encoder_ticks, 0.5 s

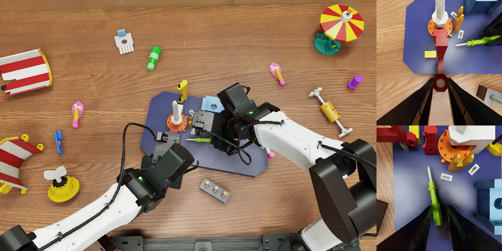R joints 29 101 56 -28 -15 -46, 290 -41 38, 11 36 -93, 97 -23 3, 29. L joints -47 73 31 -23 -17 -31, 217 89 60, 49 -10 -87, -21 -98 -1, 27. Camera 30 36 886, 33 -1 -94, -2 -100 0
2373,3197,2681,1727,1876,1524,29,1510,2873,2404,1782,1852,1695,27

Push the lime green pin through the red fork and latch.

2265,3151,2478,2009,1622,1493,30,1510,2873,2404,1782,1852,1695,0
